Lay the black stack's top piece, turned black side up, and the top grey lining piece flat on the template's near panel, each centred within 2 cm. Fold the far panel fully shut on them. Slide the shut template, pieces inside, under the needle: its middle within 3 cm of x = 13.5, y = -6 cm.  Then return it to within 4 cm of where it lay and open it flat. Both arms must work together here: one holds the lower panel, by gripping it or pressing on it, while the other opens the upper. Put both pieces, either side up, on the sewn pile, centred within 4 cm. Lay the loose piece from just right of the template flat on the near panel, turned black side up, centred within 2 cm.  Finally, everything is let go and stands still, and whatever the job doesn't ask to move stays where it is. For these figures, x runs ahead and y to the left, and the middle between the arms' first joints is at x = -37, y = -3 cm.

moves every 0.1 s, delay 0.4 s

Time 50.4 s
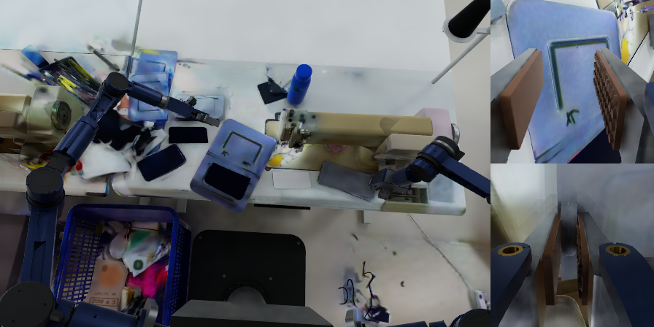C575 R609786307503600508406500533008 L476776359580559486550423459029

R498489501
R498489500501500502500
R496487499
R497486499500501502500
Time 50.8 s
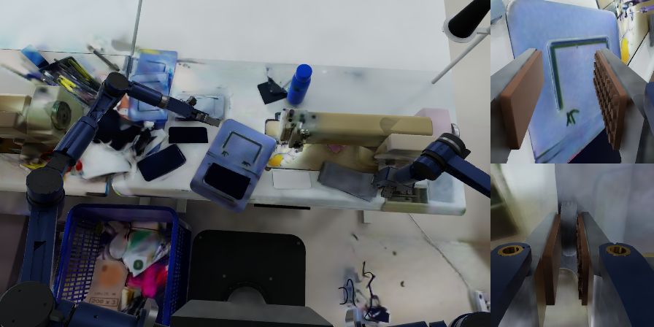C575 R609780307503600508406500533008 L476776359580559486550423459029

R498491500
R499491500501500502500
R496488500501500503500
R497486500
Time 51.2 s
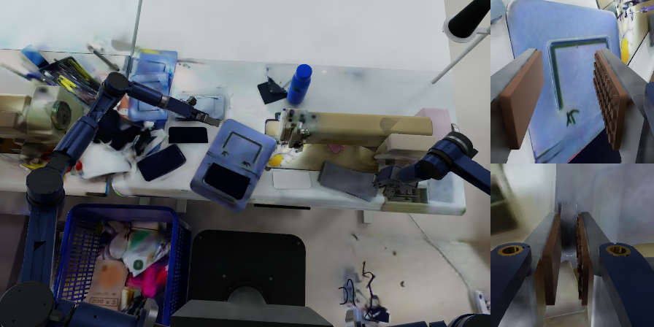C575 R608775306500600509406497533008 L476776359580559486550423459029

R498490500
R497490500500500502500
R496488499500500503500
R497486500501500503500
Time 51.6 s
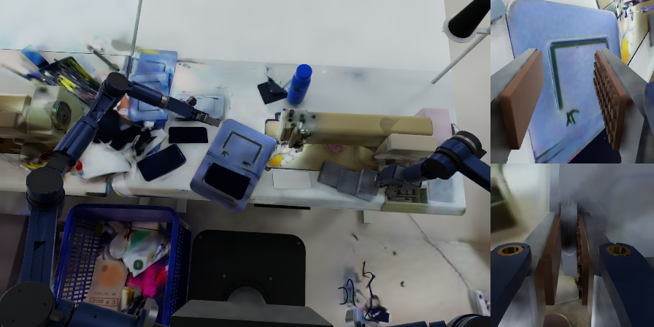C575 R607771306497600509406494533008 L476776359580559486550423459029

R498491500
R498491500500501502500
R496488499500500502500
R495486499501500503500
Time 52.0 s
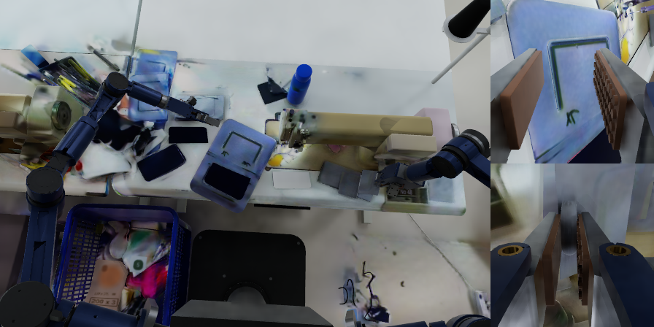C575 R605766306494599510406491533008 L476776359580559486550423459029

R496491500
R497491500500501502500
R495488499500500503500
R495487499501500503500
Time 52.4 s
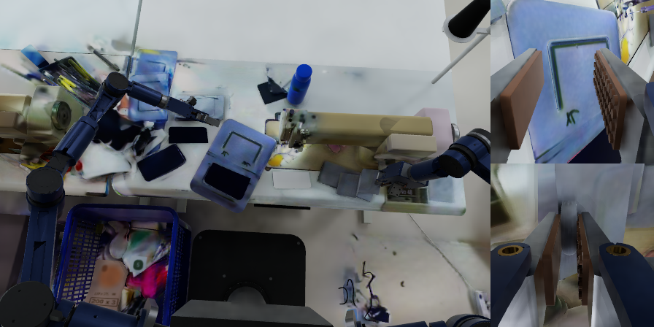C575 R604761305491599510407488534008 L476776359580559486550423459029

R496490499
R496490499501500502500
R494488499501500504500
R494487499500501504500
